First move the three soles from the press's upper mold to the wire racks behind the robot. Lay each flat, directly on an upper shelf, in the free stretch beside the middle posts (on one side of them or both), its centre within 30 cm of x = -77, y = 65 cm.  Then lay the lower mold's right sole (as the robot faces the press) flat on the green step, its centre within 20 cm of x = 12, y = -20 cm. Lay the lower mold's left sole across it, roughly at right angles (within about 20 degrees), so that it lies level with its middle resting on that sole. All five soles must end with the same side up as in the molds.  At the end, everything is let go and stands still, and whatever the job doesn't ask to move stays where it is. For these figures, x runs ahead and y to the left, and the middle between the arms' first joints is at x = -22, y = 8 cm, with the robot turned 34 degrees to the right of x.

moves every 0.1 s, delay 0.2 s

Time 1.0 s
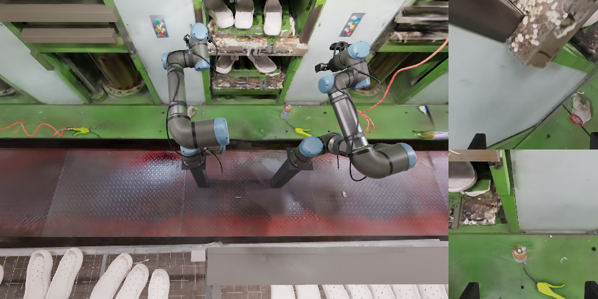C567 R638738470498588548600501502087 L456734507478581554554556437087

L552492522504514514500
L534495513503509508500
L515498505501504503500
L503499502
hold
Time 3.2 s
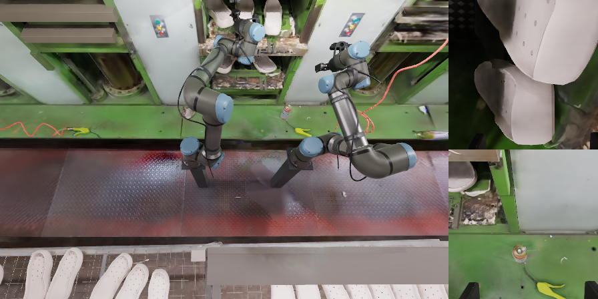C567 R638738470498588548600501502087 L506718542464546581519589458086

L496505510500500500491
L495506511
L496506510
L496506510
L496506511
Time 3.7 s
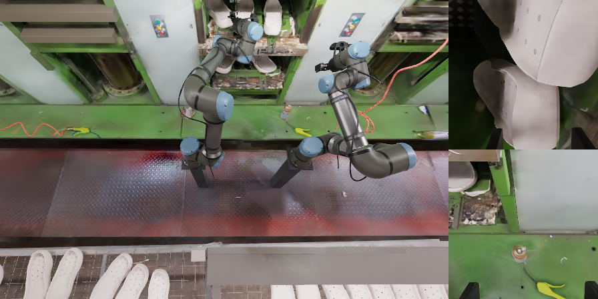C567 R638738470498588548600501502087 L503720547464546581519589458061

L496505510
L496505510
L495506510
L496506509
L496506509
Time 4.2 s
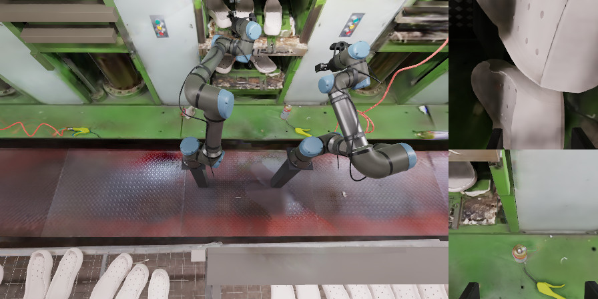C567 R638738470498588548600501502087 L501722551464546581519589458061

L497506510
L496506510
L498503506
L499502502
L500501501500500500460
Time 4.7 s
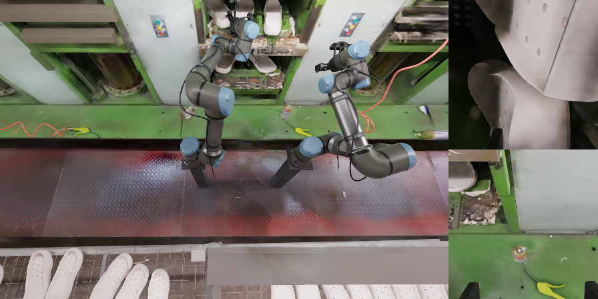C567 R638738470498588548600501502087 L500724554464546581519589458061

L501501501500500500460
L501501501500500500460
L500502501500500500460
L500501500500500500460
L500501500500500500460
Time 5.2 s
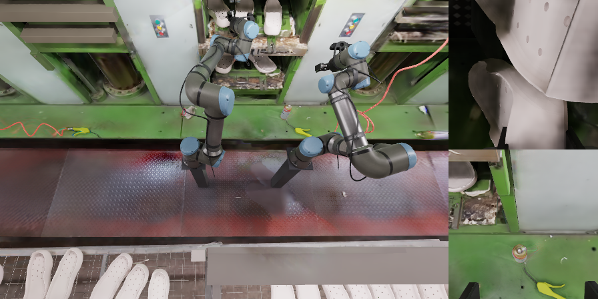C567 R638738470498588548600501502087 L500724554464546581519589458047

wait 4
L500495500
L500488500
L500488500
L500485500
L500484499
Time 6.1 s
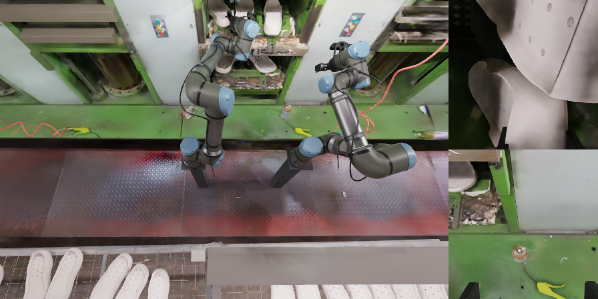C567 R638738470498588548600501502087 L500722554464546581519589458047

L500479499
L500479499
L500479499
L500485499
L500491498
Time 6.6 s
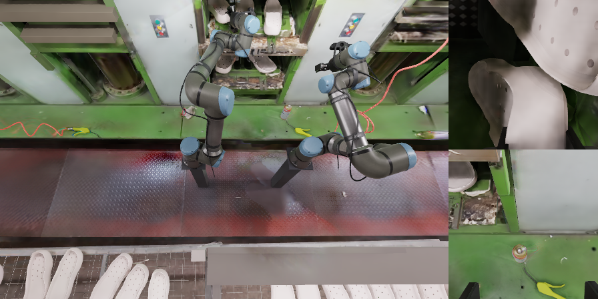C567 R638738470498588548600501502087 L500716555464546581519589458047

L500496499
L500496499
L500496499
L500496499
L500497499
L500498499
hold
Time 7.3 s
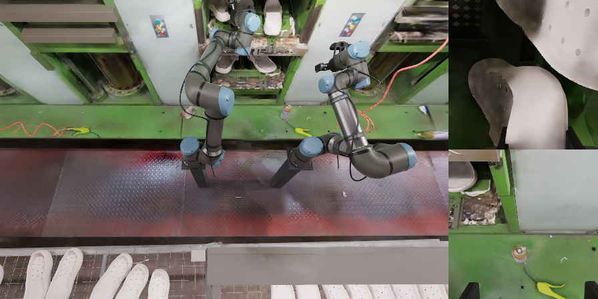C567 R638738470498588548600501502087 L500714554464546581519589458047

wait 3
L500499497
L500496487501501500490
L500492472501503500490
L500490455502506500490
L499489441503508500490
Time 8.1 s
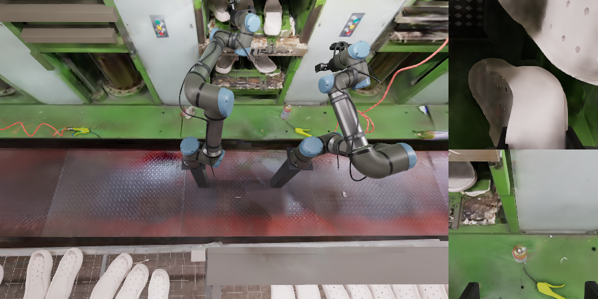C567 R638738470498588548600501502087 L500712550465545582519589459047

L498491429505509501490
L496494420505510501490
L495500413505510501490
L492507408505511501490
L491514407506511501490
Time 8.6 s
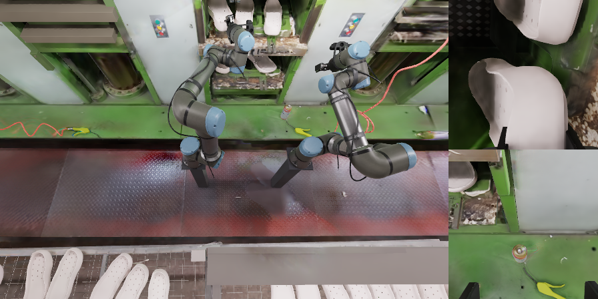C567 R638738470498588548600501502087 L498709518476539589512592462047

L489522408507511502490
L488528413507511502490
L488533419506510502490
L489534428506509502490
L491534438505508501490
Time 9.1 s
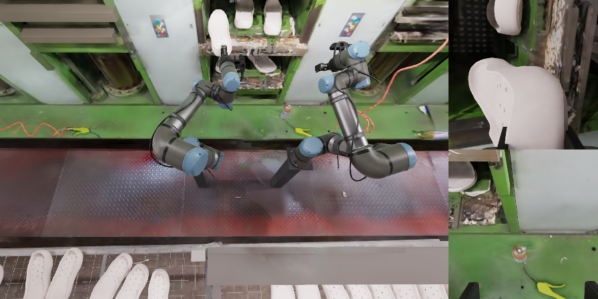C567 R638738470498588548600501502087 L492719478491530595505595471047

L492532450505507501490
L494525464503505501490
L496517479502503501490
L499507491
L500503498
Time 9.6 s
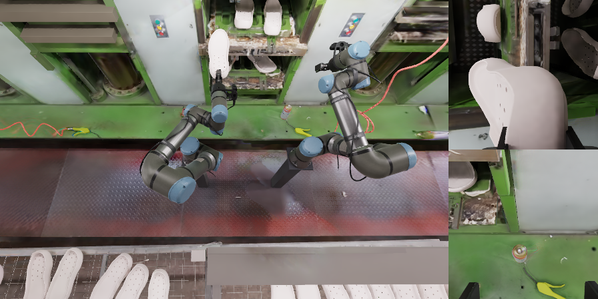C567 R638738470498588548600501502087 L488731456500523597501597477047

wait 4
L498501501500499501490
L490501503500496500490
L479501506500493500490
L467501510500489500490
L457501511500486500490
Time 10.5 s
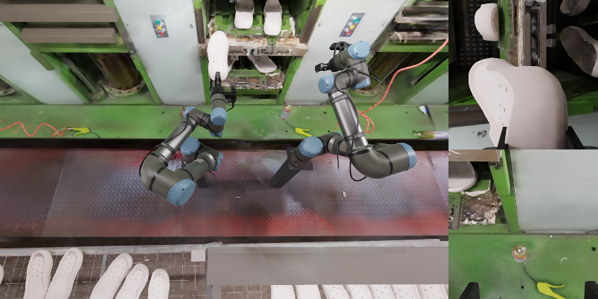C567 R638738470498588548600501502087 L485732457496523597501597477047

L446501510500482500490
L436501507500478500490
L428501504500476500490
L422502498499473500490
L416502491500472500490
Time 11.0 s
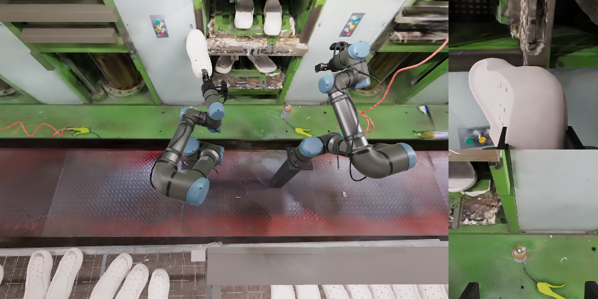C567 R638738470498588548600501502087 L460732461469523592507597479047

L414503482500469500490
L412502473500468500490
L413503464500467500490
L416502454500466500490
L421503446500466500490
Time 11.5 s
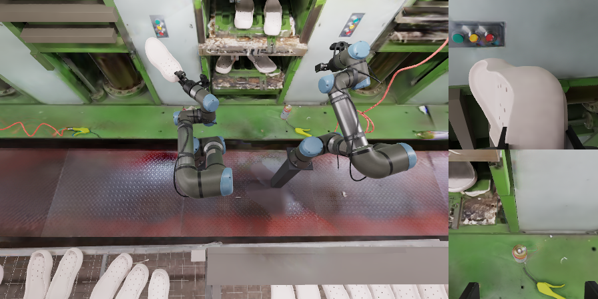C567 R638738470498588548600501502087 L421733454430523567517597484046

L428503438500465500490
L436503431500465500490
L446503427500465500490
L455503423500466500490
L464504422500467500490
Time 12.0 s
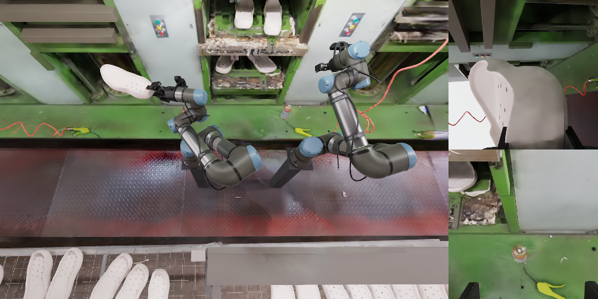C567 R638738470498588548600501502087 L389735427405523521522597495046

L474503423500468500490
L483503427500470500490
L490503431500472500490
L496503436500474500490
L501502442500477500490
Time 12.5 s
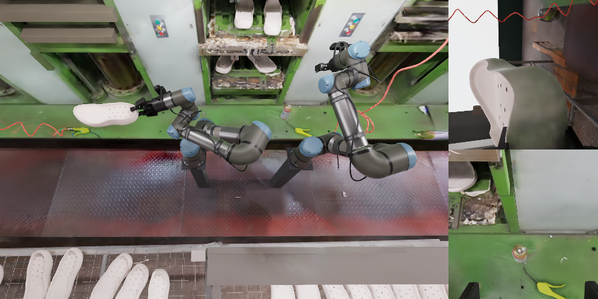C567 R638738470498588548600501502087 L376736393406523474522597506046

L505502450500479500490
L507502458500483500490
L507502468500486500490
L506502475500490500490
L504501486500494500490
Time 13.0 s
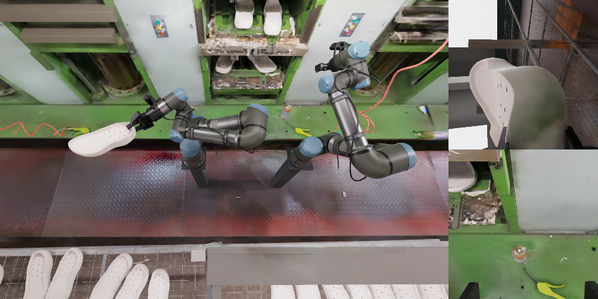C567 R638738470498588548600501502087 L377737371419523446519597513046

L502501493500497500490
hold
hold
hold
hold
